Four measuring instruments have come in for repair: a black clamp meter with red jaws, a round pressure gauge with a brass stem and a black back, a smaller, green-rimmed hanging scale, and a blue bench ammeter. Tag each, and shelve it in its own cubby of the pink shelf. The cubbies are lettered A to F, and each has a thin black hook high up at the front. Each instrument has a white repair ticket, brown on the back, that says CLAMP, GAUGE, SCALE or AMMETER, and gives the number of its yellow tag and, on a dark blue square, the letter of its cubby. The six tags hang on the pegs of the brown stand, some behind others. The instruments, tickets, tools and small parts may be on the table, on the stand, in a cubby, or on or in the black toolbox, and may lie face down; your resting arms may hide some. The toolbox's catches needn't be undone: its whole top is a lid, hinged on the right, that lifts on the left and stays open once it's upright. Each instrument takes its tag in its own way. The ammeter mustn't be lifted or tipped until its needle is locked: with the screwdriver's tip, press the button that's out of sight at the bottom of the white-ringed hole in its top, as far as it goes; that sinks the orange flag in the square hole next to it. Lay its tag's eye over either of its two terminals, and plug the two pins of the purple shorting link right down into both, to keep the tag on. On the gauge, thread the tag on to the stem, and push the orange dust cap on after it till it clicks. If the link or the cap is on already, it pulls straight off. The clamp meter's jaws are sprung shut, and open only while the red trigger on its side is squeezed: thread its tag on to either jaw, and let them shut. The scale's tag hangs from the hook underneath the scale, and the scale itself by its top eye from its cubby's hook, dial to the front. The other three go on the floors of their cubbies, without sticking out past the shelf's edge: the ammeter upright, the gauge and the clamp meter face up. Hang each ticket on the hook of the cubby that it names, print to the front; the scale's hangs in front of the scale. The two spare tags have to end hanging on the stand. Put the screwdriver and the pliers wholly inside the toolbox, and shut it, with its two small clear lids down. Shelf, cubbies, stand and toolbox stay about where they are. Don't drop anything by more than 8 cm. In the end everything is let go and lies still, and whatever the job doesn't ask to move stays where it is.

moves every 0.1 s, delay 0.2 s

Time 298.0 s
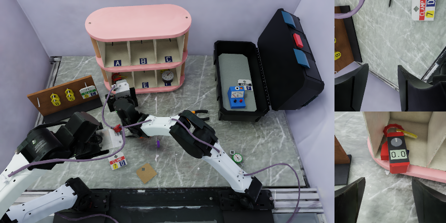C559 R451723406468517593594500533067 L441686330518584551528545415041

hold
hold
hold
hold
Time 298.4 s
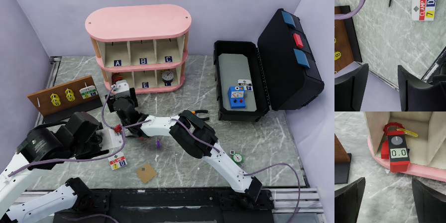C559 R451724405468518593594499533067 L441686330518584551528545415041

hold
hold
R506498503506509502460
R512497505511519504460
R509506503512521504460
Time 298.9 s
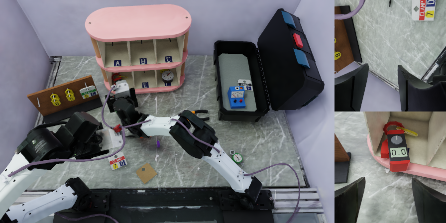C559 R452724406469518593595499532056 L441686330518584551528545415041

R502522500510518502481
R500530499506512499486
R503530500502508497495
R504520503501505497500
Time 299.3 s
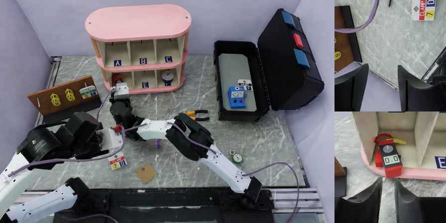C559 R453722405484507598599502516011 L441686330518584551528545415041

R501510504502502499500
R498511508
R498515511
R498516515
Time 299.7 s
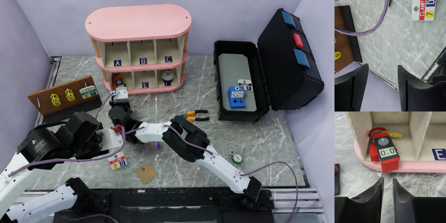C559 R454724405488507599599501512011 L441686330518584551528545415041

R498518515499500497500
R499517518499499497500
R501518520498499496500
R502521521498499494500
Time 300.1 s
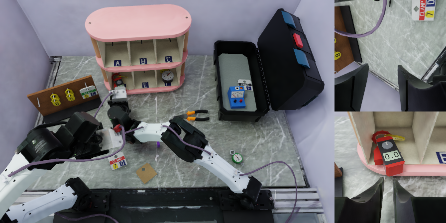C559 R452722408489504599599503511011 L441686330518584551528545415041

R501525520497499494500
R499526519497498493500
R499527518496497493500
R499527518496497493500
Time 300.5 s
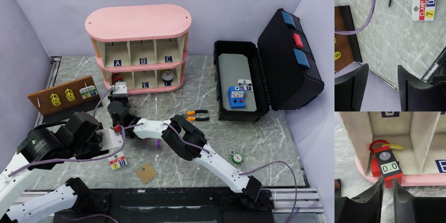C559 R452722412491504599599504509011 L441686330518584551528545415041

R500526518496497493500
R500525519497498494500
R499524519498497495500
R499523515498497495500
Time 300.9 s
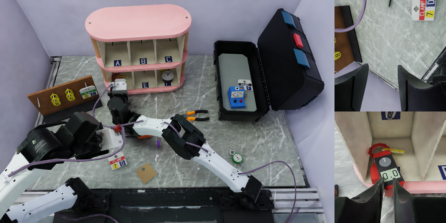C559 R451722417490504599600503509011 L441686330518584551528545415041

R500524510498497495500
R503518497498498496500
R505512486499499498500
R506512475499499497500
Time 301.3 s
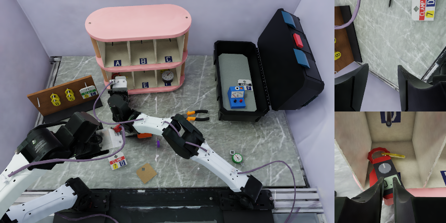C559 R451722419490503599599504510011 L441686330518584551528545415041

R508511468497499495500
R505510465497499494500
R502508465497498494500
R501506476498498495500
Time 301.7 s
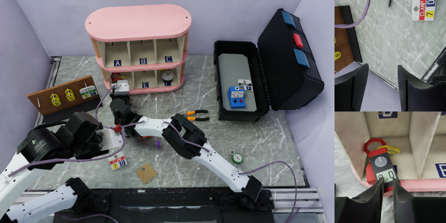C559 R454724411490505599599502510010 L441686330518584551528545415041

R501503487499499497500
R502496497
R502493501
R502493501
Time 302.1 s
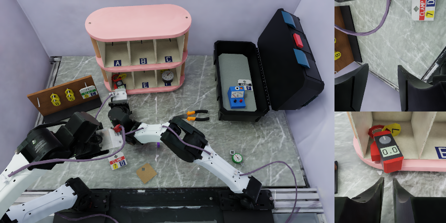C559 R453727406488507599599498512010 L441686330518584551528545415041

R502493501
R502493501
R501494501
R501496501
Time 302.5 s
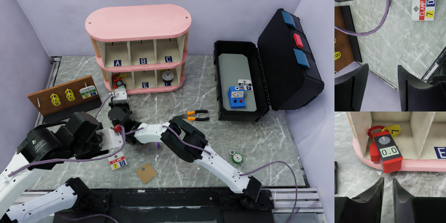C559 R453725406489507599599499512010 L441686330518584551528545415041

R500500500
R500502500
R500502500
R500502500
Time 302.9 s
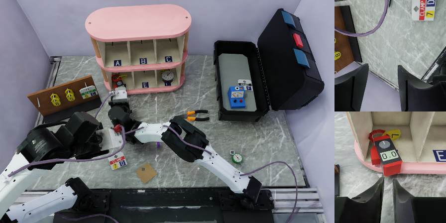C559 R453725406488506599599499512010 L441686330518584551528545415041

R500502500
R500502499
R500502500
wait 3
R495500501500492502500
R491499502501484503500
R492501502501480503500
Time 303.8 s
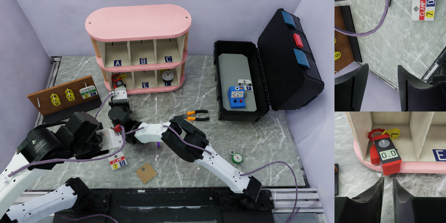C559 R454725406488506599599499512010 L441686330518584551528545415041

R495498506501479503500
R503497511500483502500
R508498512500487501500
R505495508500491501500
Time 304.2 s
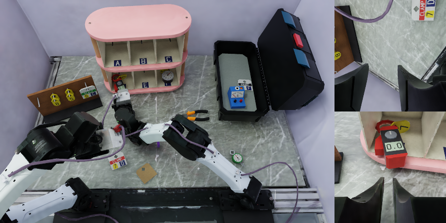C559 R454729406472509596596498528010 L441686330518584551528545415041

R499494504501493501500
R495493504501495501500
R494493506501496502500
R495493509501497502500
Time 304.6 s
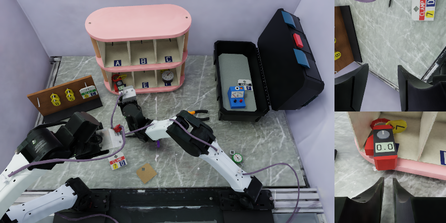C559 R456730408467510594594498533010 L441686330518584551528545415041

R496493512
R496493515
R495494516
R495498516
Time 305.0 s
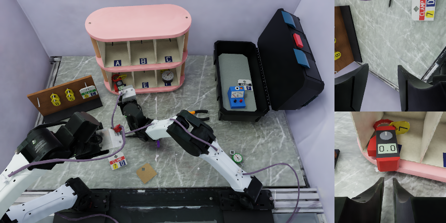C559 R456729409465509593594499535010 L441686330518584551528545415041

R496504515
R497511514498499498500
R497516514498499497500
R498519514498499496500
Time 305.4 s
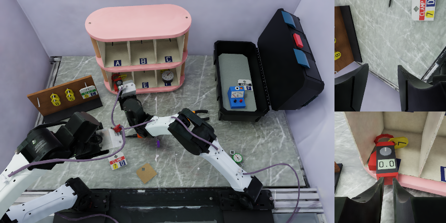C559 R455723412465505594594501535010 L441686330518584551528545415041

R498523514497499496500
R499527513496499495500
R498527514496499495500
R498526514497498495500
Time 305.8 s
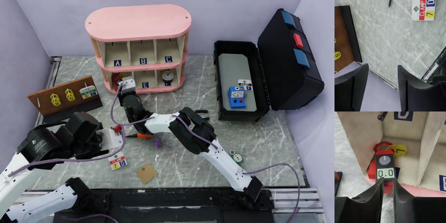C559 R454722416466504594594502534010 L441686330518584551528545415041

R498525514497498496500
R499525513497498496500
R498524513497499496500
R498523510497499496500
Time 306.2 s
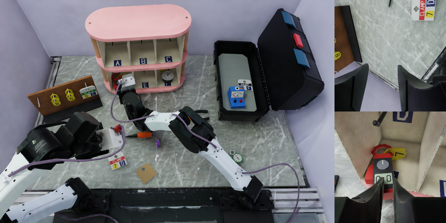C559 R454722419466505594594501534010 L441686330518584551528545415041

R498523507497499496500
R499525505497498496500
R499525505497498496500
R499524505497498497500
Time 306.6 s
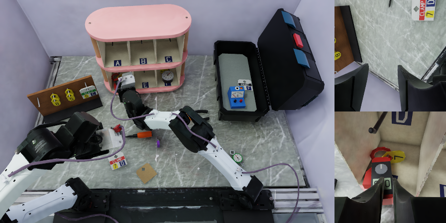C559 R453722420466505594594501534010 L441686330518584551528545415041

R501523504497499497500
R502521501497499496500
R502521499497500496500
R503521499496500496500
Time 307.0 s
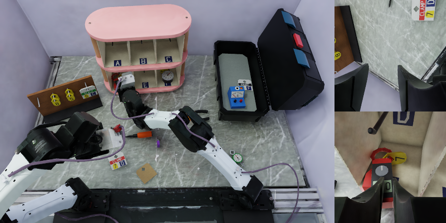C559 R453722422464504593593502535010 L441686330518584551528545415041

R503521499496500496500
R503520498496500496500
R503520498496500495500
R503514498497500496500
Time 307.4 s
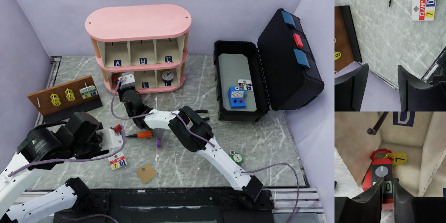C559 R452722422464503593593502536010 L441686330518584551528545415041

R502508499497500497500
R501503499498500498500
R501497499
R501489497500499500500
R501480495501499502500
R504481485500498500540
R507483475499496499540
R510483466499496499533
R507479462499495500506
R503477471501496501500
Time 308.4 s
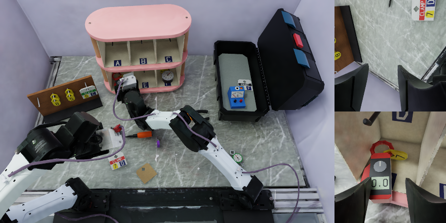C559 R456723418462507592593500538051 L441686330518584551528545415041

R498481473501496501500
R497484477502496502500
R498481481502497503500
R497479487503499504500
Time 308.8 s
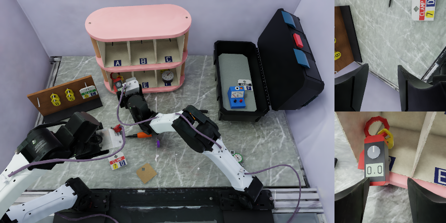C559 R458727412459512590591498541054 L441686330518584551528545415041

R495469494506500507500
R493465496507500509500
R493468496507500509500
R493471496507500508500
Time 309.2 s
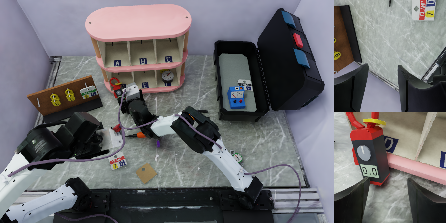C559 R459732409458516590590496543054 L441686330518584551528545415041

R493474496506500508500
R493477496506500508500
R493480495506500508500
R494479496506500507500
R494478496505500507500
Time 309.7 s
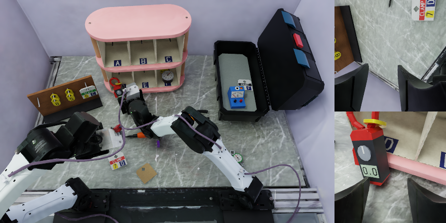C559 R459732409458516590590496543054 L441686330518584551528545415041

R494476496505500507500
R494474496505500507500
R494474496505500507500
R494474496505500507500
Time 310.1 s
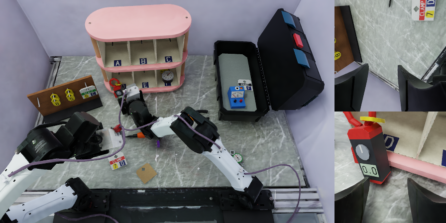C559 R459733409458516589590496543054 L441686330518584551528545415041

R494475496505501507500
R494475496505501507500
R495475498505501506500
R498479500504501505500
R501483503503501503500
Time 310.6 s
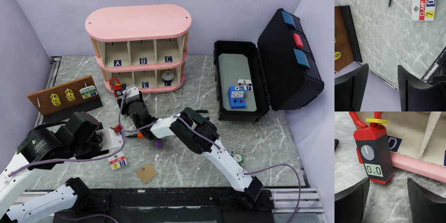C559 R457732407457512589590498544054 L441686330518584551528545415041

R502486504502501502500
R502488503
R502491503
R502497502
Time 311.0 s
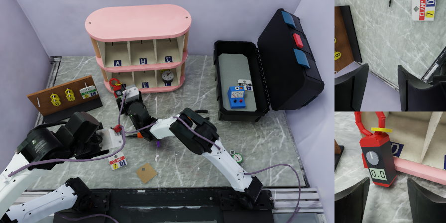C559 R457728408457509590590500543054 L441686330518584551528545415041

R501503501
R500506500
R500506500
R500506500
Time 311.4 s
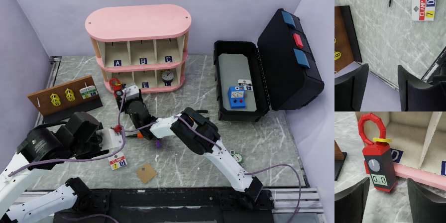C559 R456726408457507590590500543054 L441686330518584551528545415041

R500506500
R500506499
R500506499
R500506499
R500506500
R500506499
R505500492500501500500
R510495484501501502500
R515494477500501501500
R515480474502502503500
R513471469501501505500
R515471466499501505500
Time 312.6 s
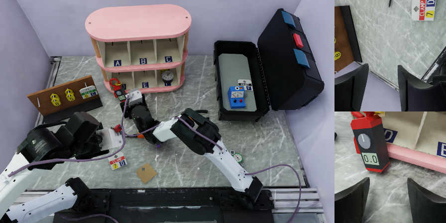C559 R463733401459515590590495542054 L441686330518584551528545415041

R530467467496502504500 L511499514503494494515
R543462469493504504500 L522499528506488488515
R554456470491506503500 L533503546508483483511
R559452471490507502500 L539507559509480480500
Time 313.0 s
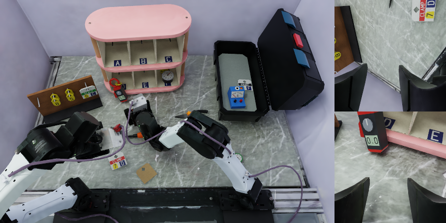C559 R471728391459519589590495543054 L442686331519583553532546417055

R562457472489508500500 L541511570511477478500
R565468470487508497500 L542511575513477476500
R569478470486508495500 L540510578516476474500
R572484470484508493500 L536508581518475472500
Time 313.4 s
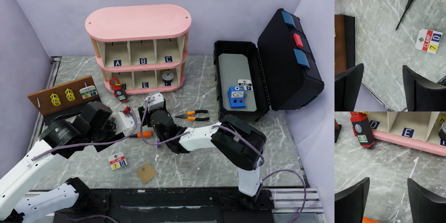C559 R488709381461523589592500540054 L453693347519579559553542426055

R573486469483507492500 L530509583520473470500
R571487467483506491500 L524510584521472468500
R570491464481505490500 L517511582523471466500
R569495461480503488500 L512509579524471465500
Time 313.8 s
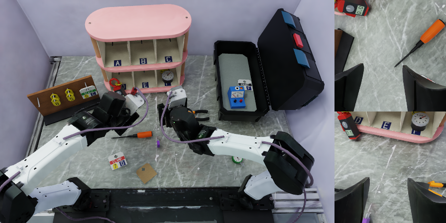C559 R510694371468533589594502533054 L462704370519567572579533449055

R568497460478502488500 L505505572525473465500
R565491459478501490500 L499500565526475465500
R564482460480501490500 L493494555526478468500
R565480459481500490500 L490490547525480471500
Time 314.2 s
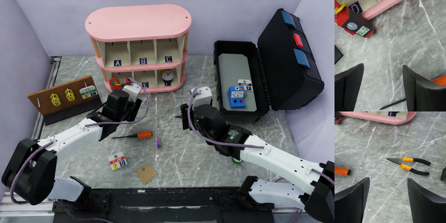C559 R529689362474545585595499530054 L463714386516553583594517471055

R563481460482500490500 L489485538523483474500
R560483461484500492500 L488484531522485477500
R550484470489502495500 L485484525520486479500
R540483480494504499500 L483487521519486480500
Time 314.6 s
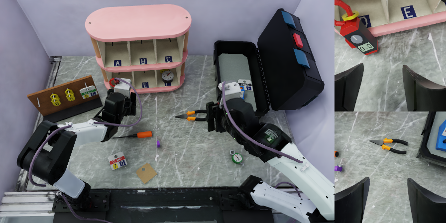C559 R551677352480556581597498525054 L460718396511536593599496490055

R522490488496502499500 L481488517518487481500
R508496494496500499500 L480488514517487481500
R498501497496497499500 L478487511517488481500
R497500499497498500500 L477485509518489482500
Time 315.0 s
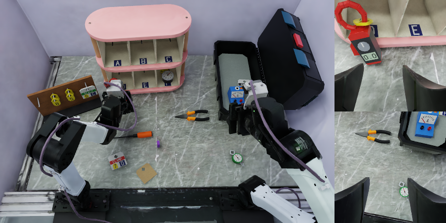C559 R560673348485557581598499519054 L457720399506526596599483498055

R497498500 L477491506515489486500
R496497501 L476498503511490490500
R497497501 L483495502509493493500
R498498501 L488491503507495495500
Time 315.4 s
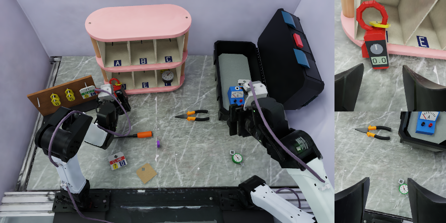C559 R559673348484559579598499521054 L451722400500517599596471505055

R499499501 L492487503506496497500
L494488503505497498500
L494490503504497498500
L494491503504497499500
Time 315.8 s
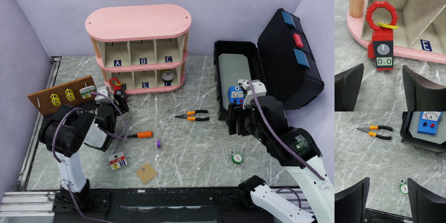C559 R559673348483559579598499522054 L450722400498515599595468506055

L494492502504497499500
L495494502503498499500
L497497501
hold
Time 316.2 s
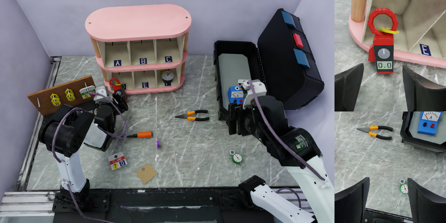C559 R559673348483559579598499522054 L448720401496511599594466507055

L500502499
L501503499
L501503499
L501503499
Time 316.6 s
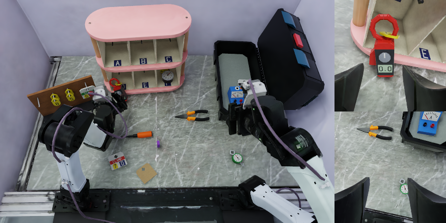C559 R559673348483559579598499522054 L448720401496511599594466508055

L501503499
L501503499
L501502499
L501502500
L501502500
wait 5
L501502505499500500500
L500504511497499500500
L500502516498499499500
L500497521
L499496521500499498500
L498497519
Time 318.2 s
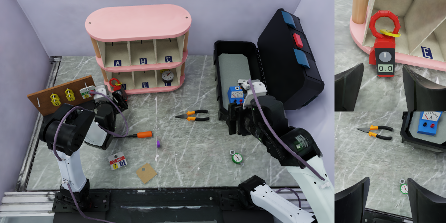C559 R559673348483559579598499522054 L448721404495512599594466509055

L499499514
L499500512
L500499511
L500498512
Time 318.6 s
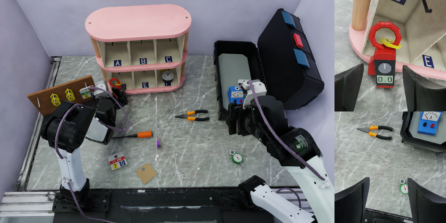C559 R559673348483559579598499522054 L447721408493512599593465511055

L500498513
L500498513
L501498512
L501498510
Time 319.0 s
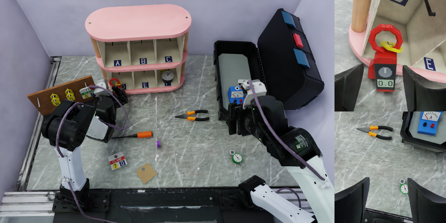C559 R559673348483559579598499522054 L447721410493512599593465511055

L501497507
L501497506
L501497505
L501496505
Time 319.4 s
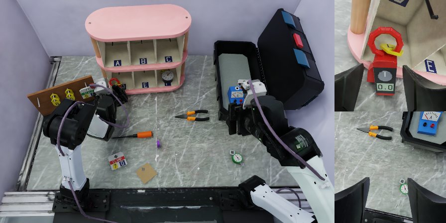C559 R559673348483559579598499522054 L447721411493513599593465511055

L501497505
L501498503
hold
hold
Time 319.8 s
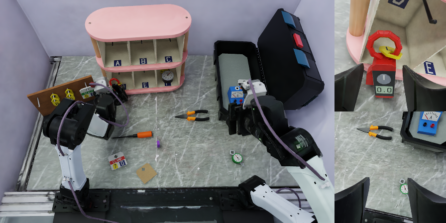C559 R559673348483559579598499522054 L447720413494512599593465510055

hold
hold
hold
L500499500501500500460
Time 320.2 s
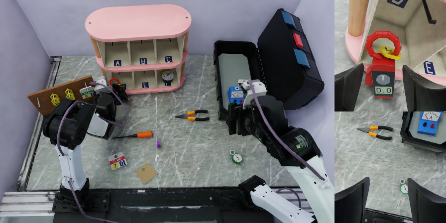C559 R559673348483559579598499522054 L448721413494513599593465510055

L500499500501500500460
L500499500501500500460
L499499500501499500466
L498500500501499500466
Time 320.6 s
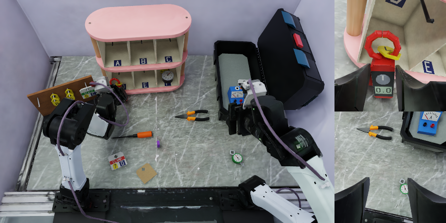C559 R559673348483559579598499522054 L448721413495513599593465509034

L499499500501499500466
L499498496500498500490
L498496493499497500490
L500493486499496501490
L502489480499496501490
L510490471497500503490
L520491467495505504490
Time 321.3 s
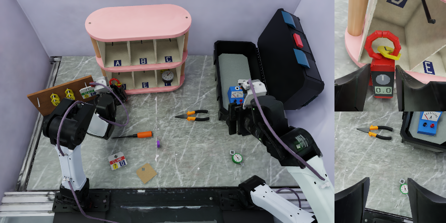C559 R559673348483559579598499522054 L448721410493514599593465511034

L520486461493510507490
L516484456490514511490
L506485452484519515490
L502490451479524518490
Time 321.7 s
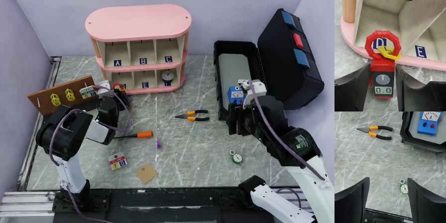C559 R559673348483559579598499522054 L453718401499519598595469507034

L500503452473527521490
L497517451468529523490
L499523454466530523490
L500522455466532522490
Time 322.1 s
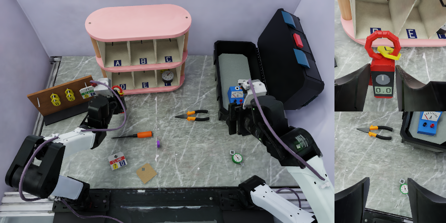C559 R559673348483559579598499522054 L452710390514534593598483492034

L497520457467531523490
L494518458468530523490
L492518461468530523490
L490522463467530524490
